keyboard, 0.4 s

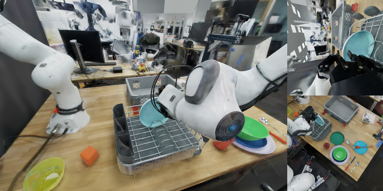R 76 305 454, -28 39 88, 12 92 -37, 40. Camera 528, 1 54 84, 100 -2 0

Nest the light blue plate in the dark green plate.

> w1
